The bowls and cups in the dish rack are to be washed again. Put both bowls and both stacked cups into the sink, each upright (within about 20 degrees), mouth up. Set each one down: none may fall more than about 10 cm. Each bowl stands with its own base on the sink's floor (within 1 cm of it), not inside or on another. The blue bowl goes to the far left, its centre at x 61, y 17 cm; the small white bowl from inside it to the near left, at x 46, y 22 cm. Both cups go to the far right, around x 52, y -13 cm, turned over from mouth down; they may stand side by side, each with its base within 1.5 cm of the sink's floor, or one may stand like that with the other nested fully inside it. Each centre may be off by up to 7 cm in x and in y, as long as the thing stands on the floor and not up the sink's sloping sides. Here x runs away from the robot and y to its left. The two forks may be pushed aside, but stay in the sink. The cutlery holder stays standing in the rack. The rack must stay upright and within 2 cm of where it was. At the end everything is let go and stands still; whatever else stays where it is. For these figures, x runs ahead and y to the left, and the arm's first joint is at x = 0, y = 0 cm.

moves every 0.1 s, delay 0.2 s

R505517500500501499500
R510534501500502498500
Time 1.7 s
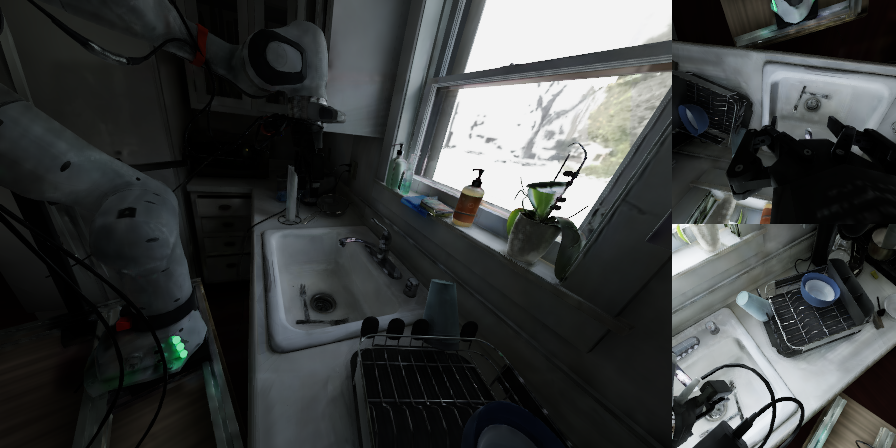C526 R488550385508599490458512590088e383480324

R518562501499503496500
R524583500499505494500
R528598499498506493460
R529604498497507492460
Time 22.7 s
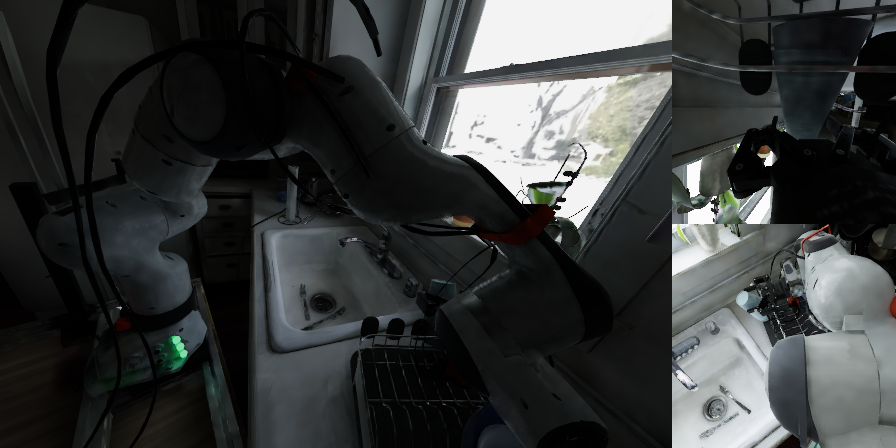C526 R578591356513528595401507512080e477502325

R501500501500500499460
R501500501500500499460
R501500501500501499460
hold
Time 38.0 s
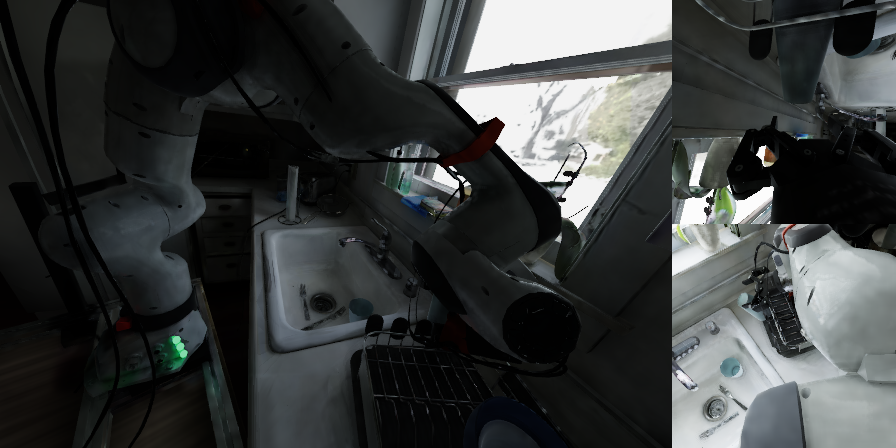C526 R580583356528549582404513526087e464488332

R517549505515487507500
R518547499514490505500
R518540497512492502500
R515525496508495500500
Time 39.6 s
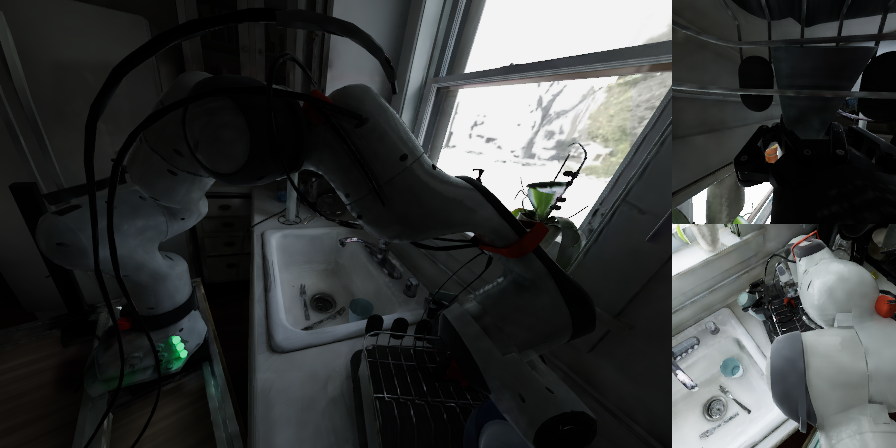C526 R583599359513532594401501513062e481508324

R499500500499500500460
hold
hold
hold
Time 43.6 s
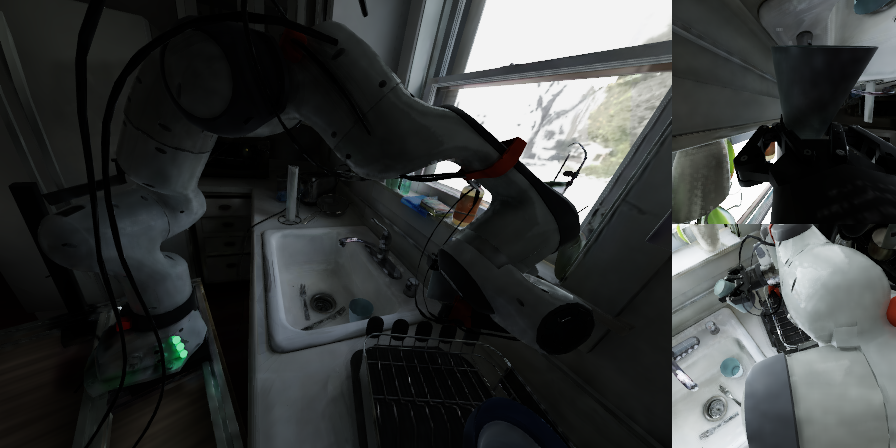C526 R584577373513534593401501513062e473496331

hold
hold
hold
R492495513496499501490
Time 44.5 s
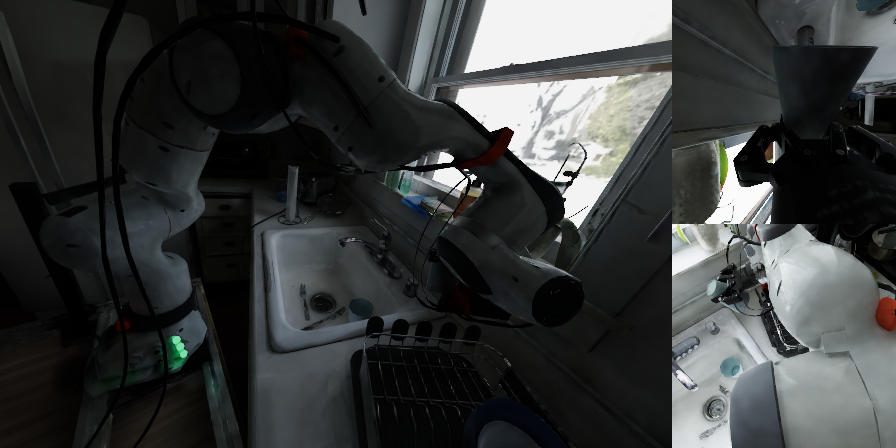C526 R584576382510540591401501511062e471494336

R430476575466497504490
R428483570465498503490
R426493565465499502490
R426499561465499501490
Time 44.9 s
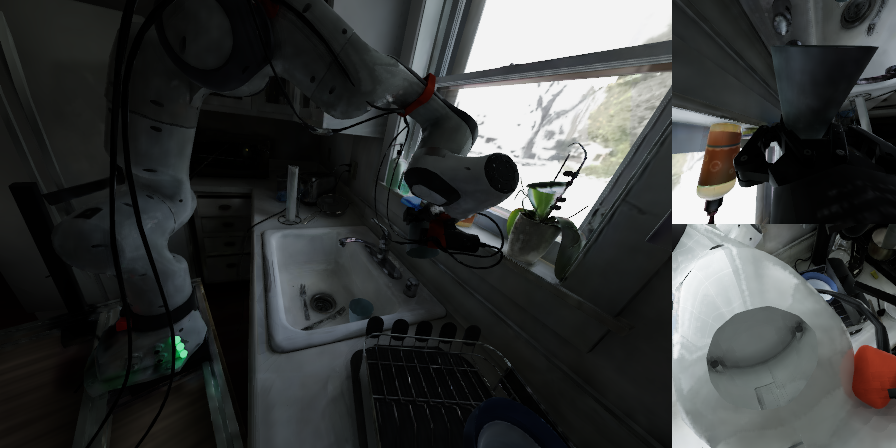C526 R571567409503566575400499505062e457483347

R424508557466500499490
R425514553466500497490
R424524546467500495490
R424530541468501493490
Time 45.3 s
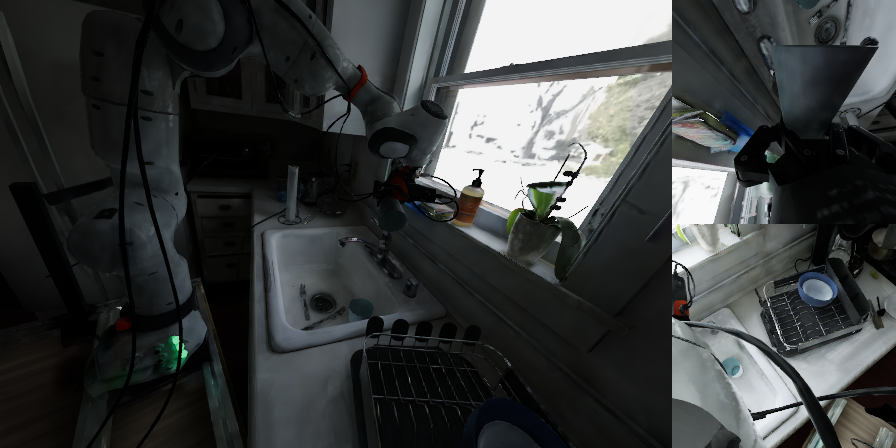C526 R550566432499588548400498502062e445478355

R425539534468501490490
R426545529469501489490
R431555521468500488490
R435564515468499489490
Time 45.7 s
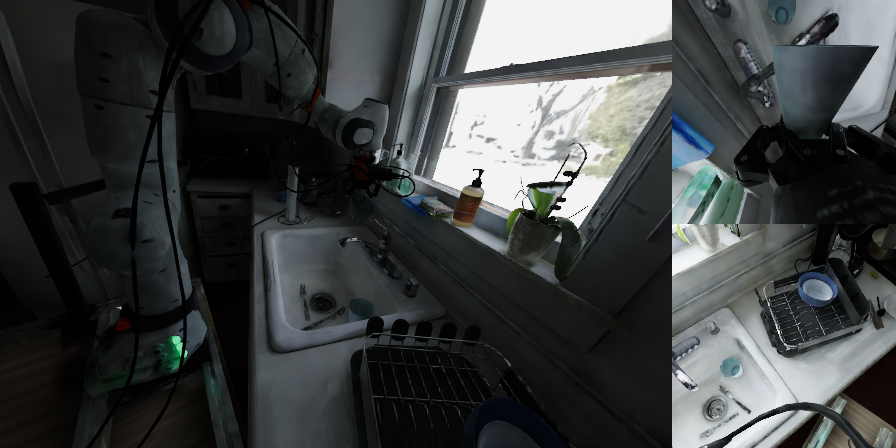C526 R527575449504598517400504500062e440477361

R446575503467499490490
R456583494467499490490
R472587481469499491490
R484589473470499492490
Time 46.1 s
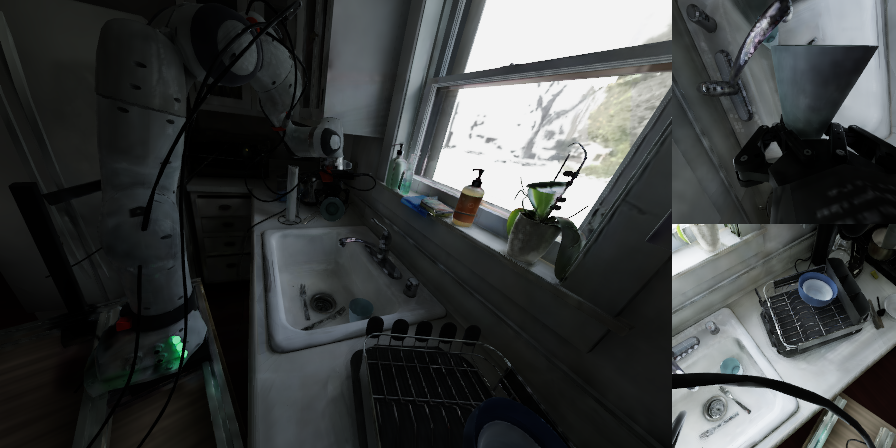C526 R505594455514598486401513496062e440481370

R496587465473499493490
R503586459474499494490
R506583454476501496490
R506581452477502498490
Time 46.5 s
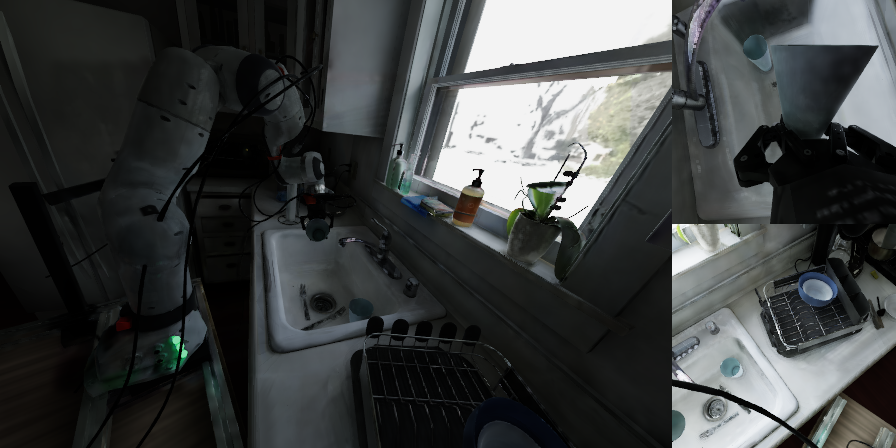C526 R497621447519589459402517490062e447491384

R508577447479505502490
R510573444480507505490
R517566437481507507490
R522561432482507509490
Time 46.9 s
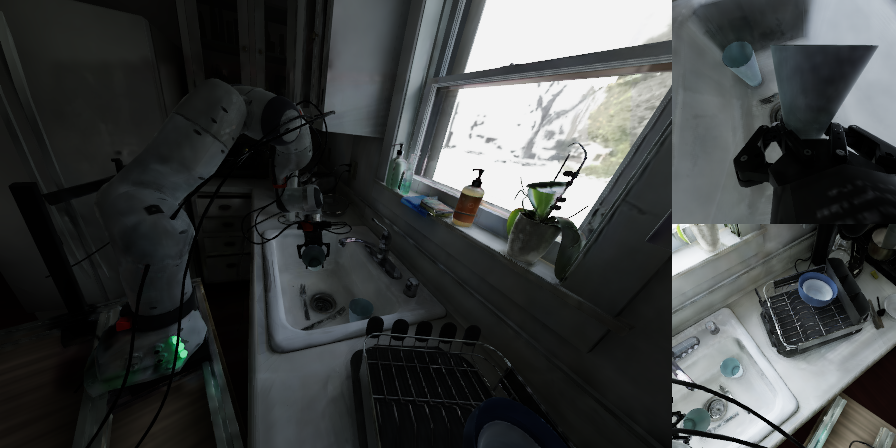C526 R496647431516578440401512490062e456507395

R535545427479499507490
R546531425476490504490
R556514432475480500490
R559503440475474497490
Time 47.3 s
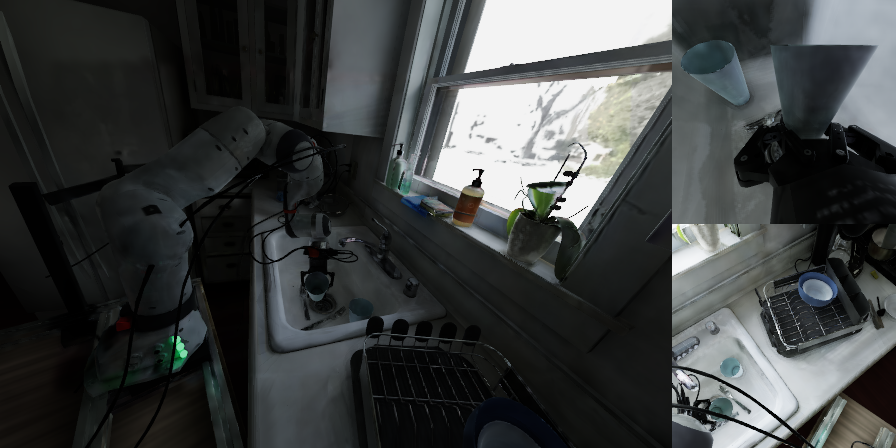C526 R503665410507566425400505495062e464522400

R551501455478475496490
R542503467481478496490
R529508480486484497490
R522512488490488499490
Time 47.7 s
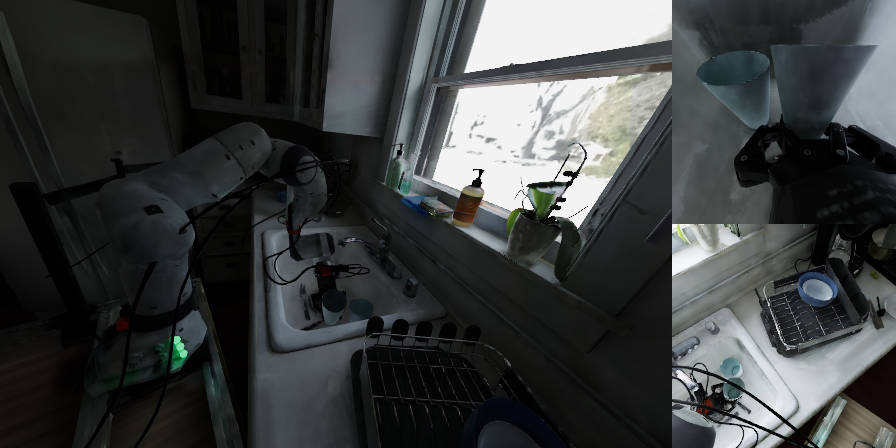C526 R519670391525547416404505474062e466533403

R516512494494492500490
R512511497496494500490
R509506499497496500490
R507502500497497501490
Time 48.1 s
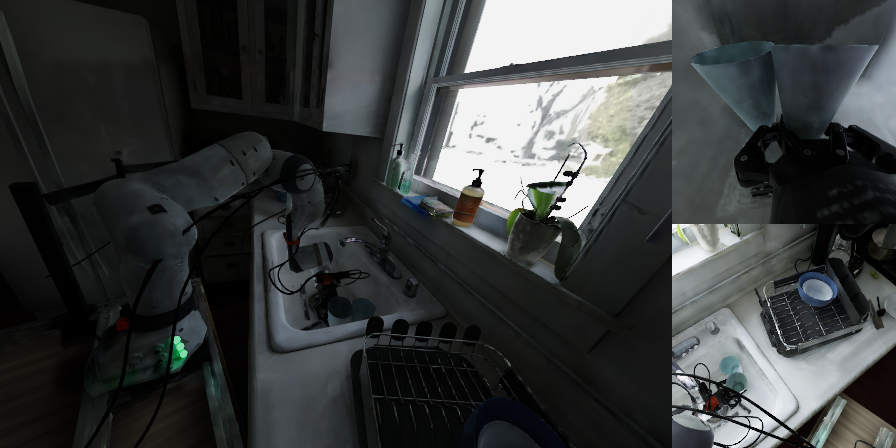C526 R524674387535540415407504464062e465539405

R505501501498497501490
R504501500498497501490
R503501499498497501490
R503501499498497502490
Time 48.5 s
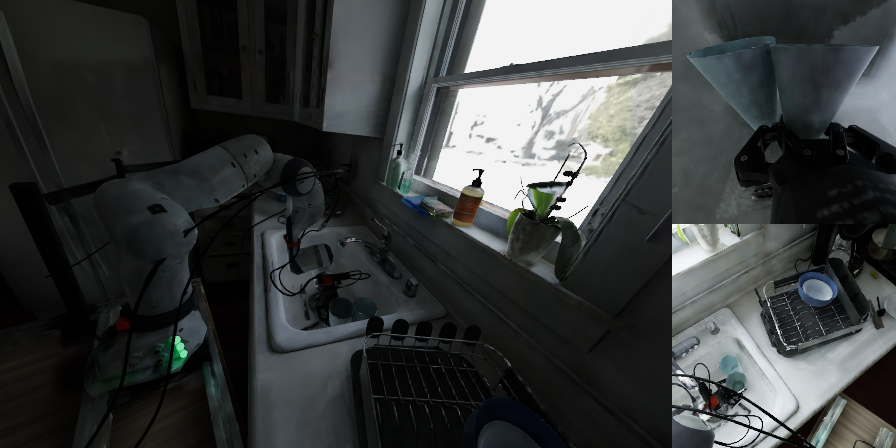C526 R526675387535539415407505463062e465541405

R503501499499498502490
R502501499
hold
hold
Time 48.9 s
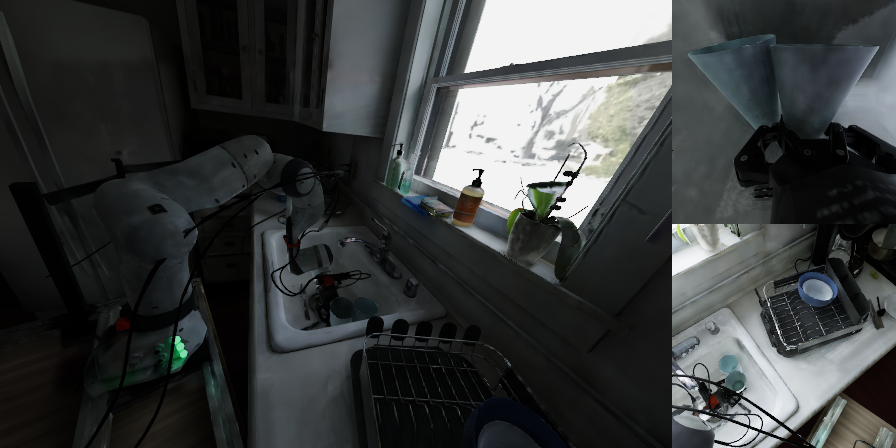C526 R526675387537538415408504461062e465541406

hold
hold
R499501500500500500514
R499501500500500500511
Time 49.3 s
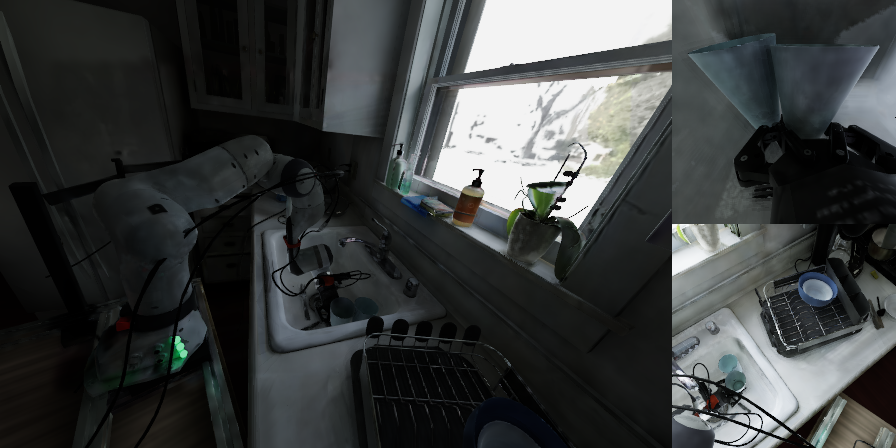C526 R527675387537537415408503461062e465542406

R498500501501500500511
R498499502501500500506
R496494509
R493490516
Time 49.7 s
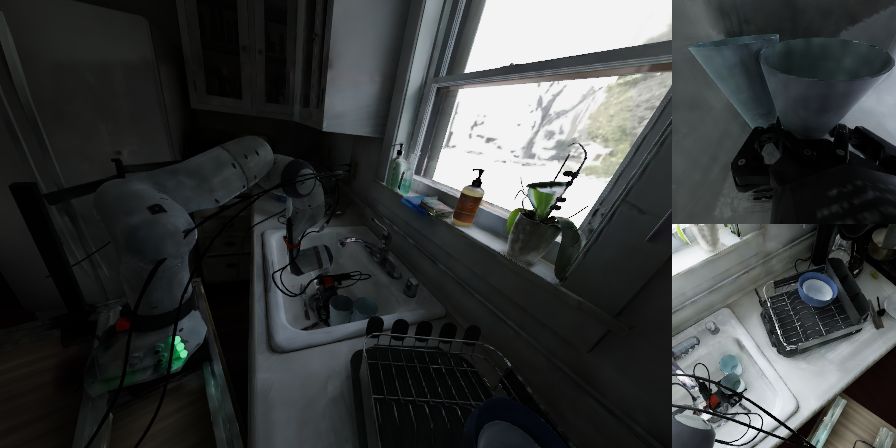C526 R526675386537538415408503461073e466542405

R488478531502500500500
R483466542504500500500
R480446555514497501500
R478430563524495502500
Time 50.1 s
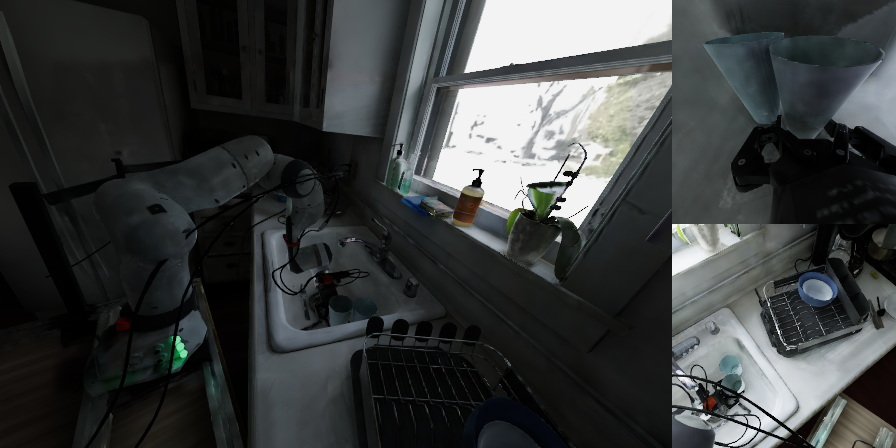C526 R525675392538540416408503460073e465540405

R472416557531494504500
R467407546534494504500
R454407514528496504500
R443411487521498503500
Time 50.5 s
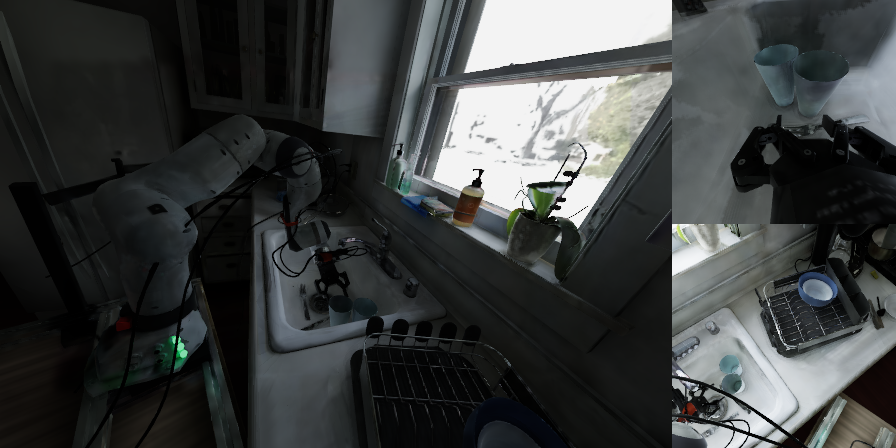C526 R523661414542557430411512456073e461523402

R432421459512501503500
R425430444506504502500
R422438433500507501500
R423442427497508500500
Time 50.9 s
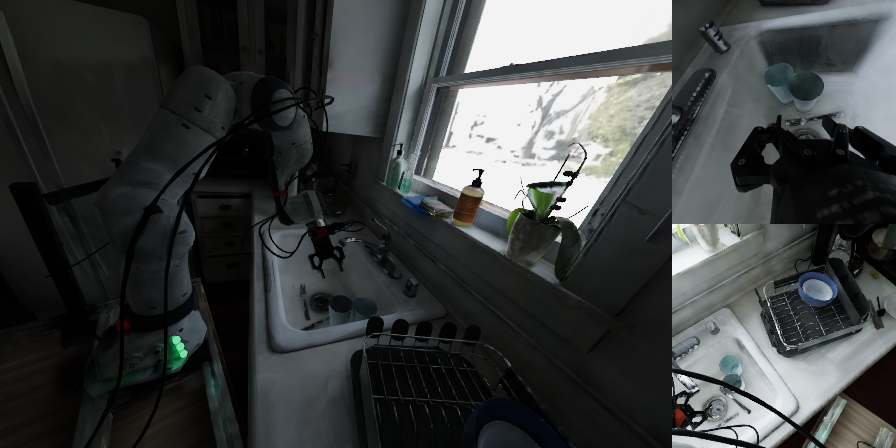C526 R513636416543571444413517454073e451496387

R426443420494509500471
R429444416492509499471
R439443410492510500473
R448443406492510500484
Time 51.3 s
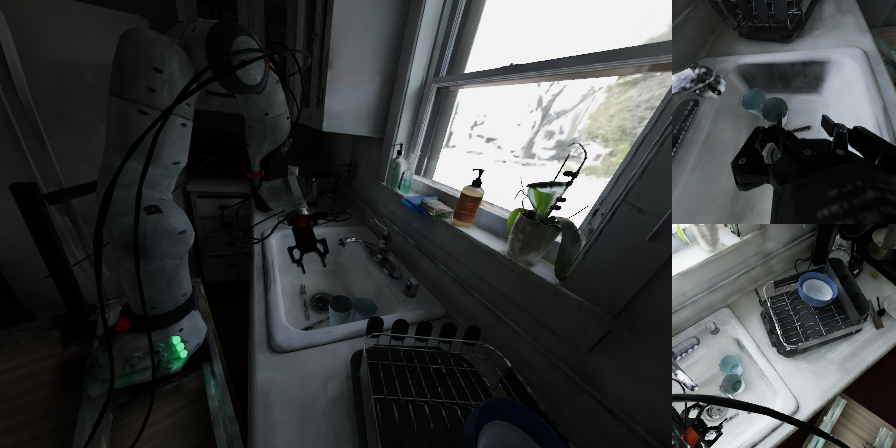C526 R495621399539568438410514458066e438481373

R469445403494511502493
R487448401496511503500
R511456403500512505500
R528463408503512506500
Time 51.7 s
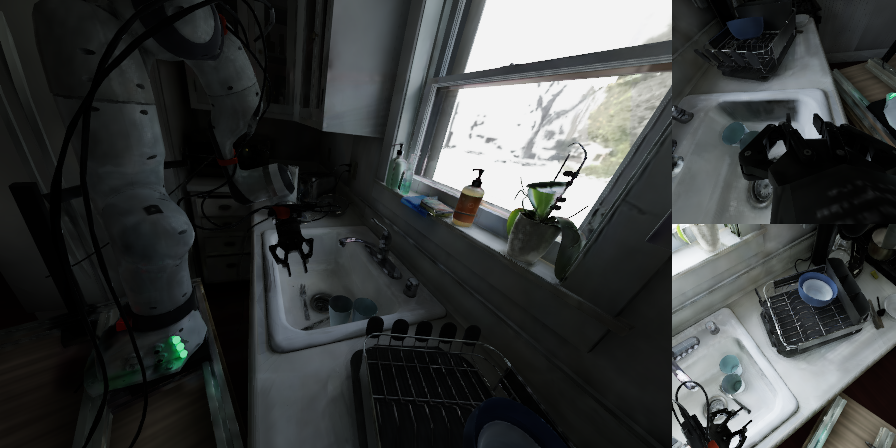C526 R486606375535560428407511465044e424474357

R546470417505511505500
R556477427506510505500
R564486438508509505500
R572491448509508505500
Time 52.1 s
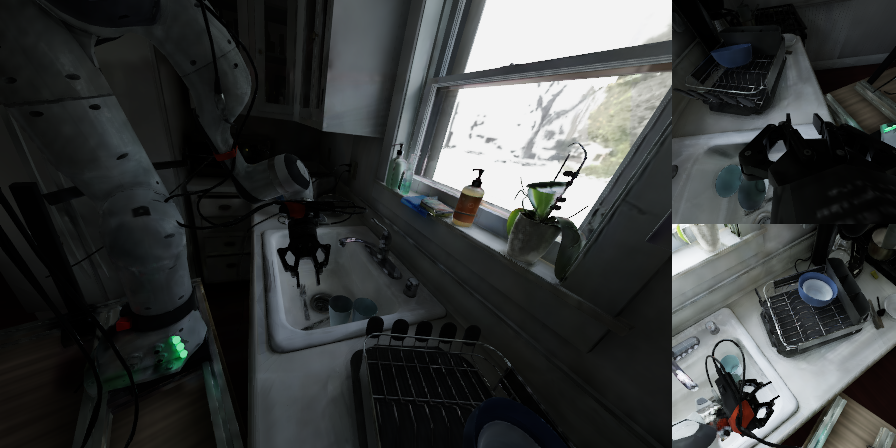C526 R498593349523561424403508477044e416472342

R578494451509508505500
R582496452509507505500
R582498449509506505500
R582499447510506505500
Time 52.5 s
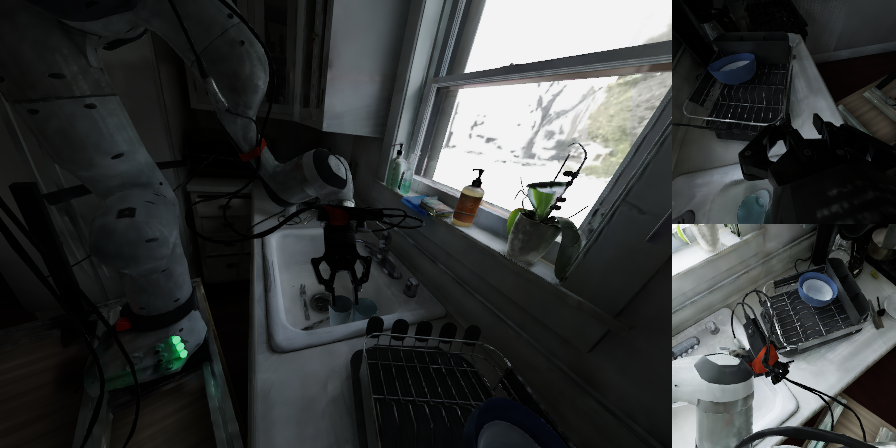C526 R519588331514568428401506486044e421472340

R577499442513505504500
R573499440516504504500
R564497432519502502500
R556495427521500500500
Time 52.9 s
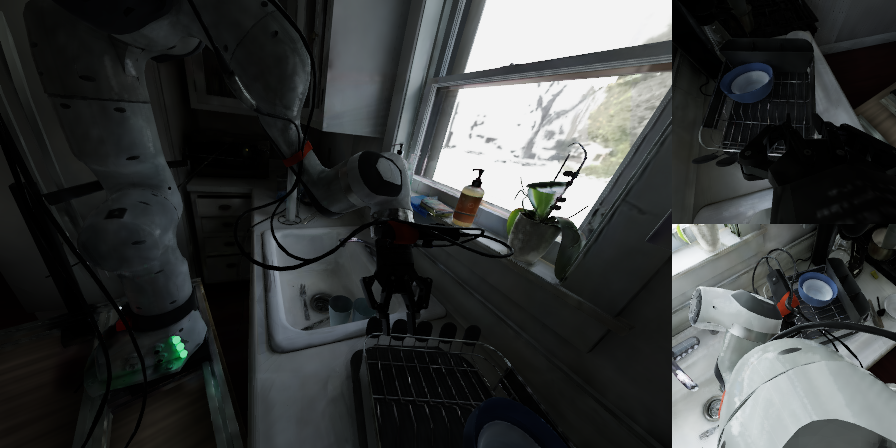C526 R542585312508575434400503491044e435474342

R540495431520498498500
R527496438519496497500
R515499465513497497500
R509501487509498498500
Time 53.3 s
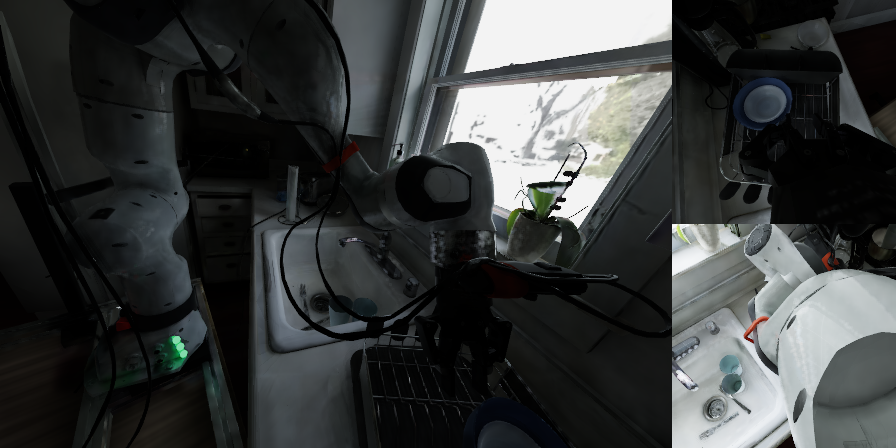C526 R557582289508586450400504492044e445477340

R506503505505499498500
R506504512504500499500
R504504511504500499500
R503503510504500499500
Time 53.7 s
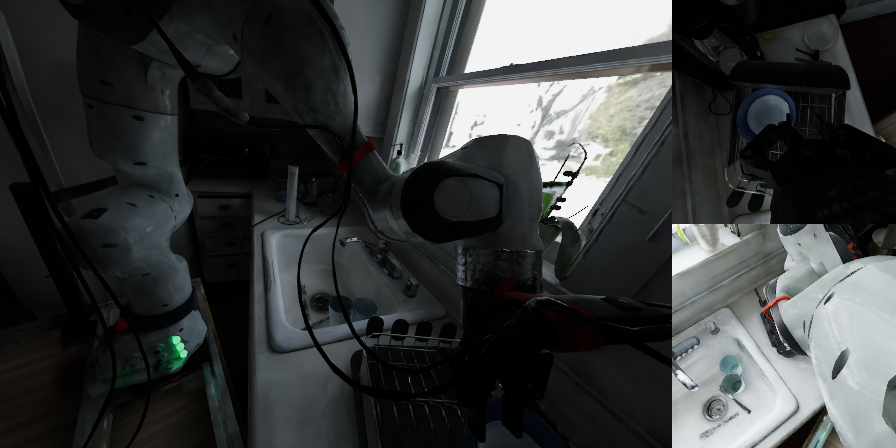C526 R559581280510589455401506489044e447478338

R503502507503500499500
R501501504
hold
hold
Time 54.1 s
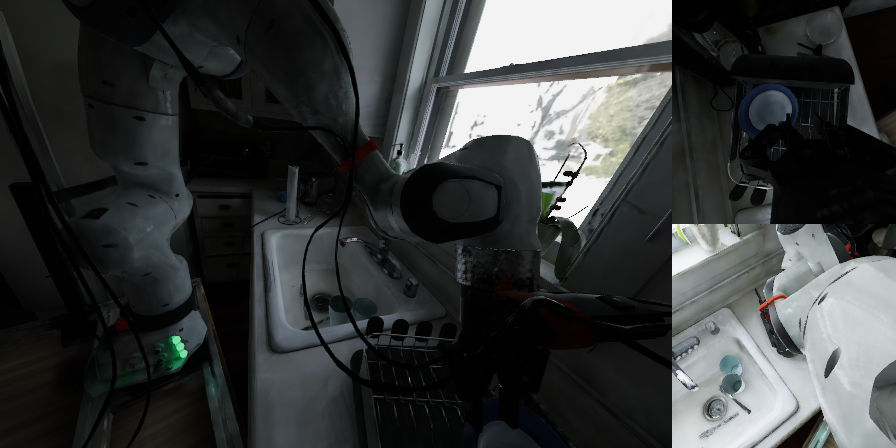C526 R560582283510590458401506489044e447478338

hold
hold
hold
hold
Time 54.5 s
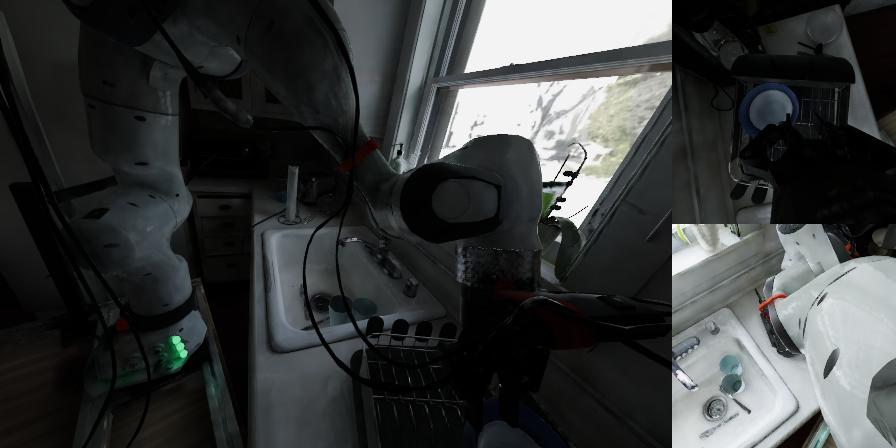C526 R560582283511590458401507490044e447478338

hold
R501512496501500499500
R502524492502501498500
R501540486502501497500
R500553480503501497500
R500552480502501498500
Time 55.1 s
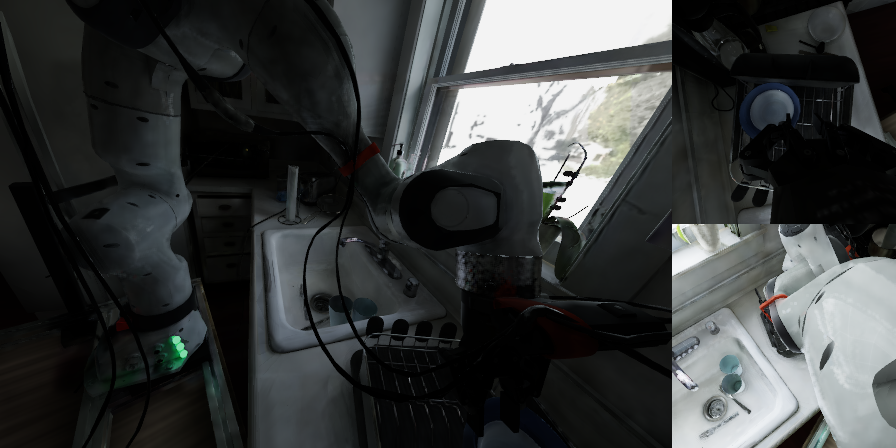C526 R561585282512591459401508490044e449479338

R500546482
R501533487501501499500
R502524492
R502513496
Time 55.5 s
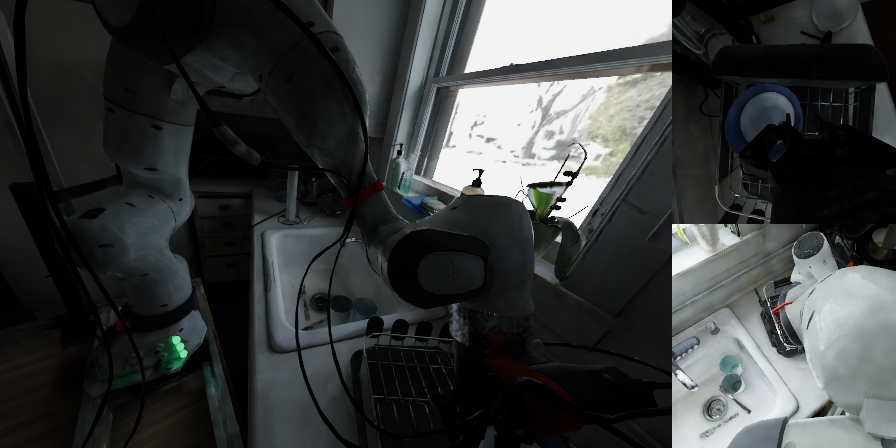C526 R562599276513591460401511491044e457483338

R501505498
hold
hold
R501499500501500500460
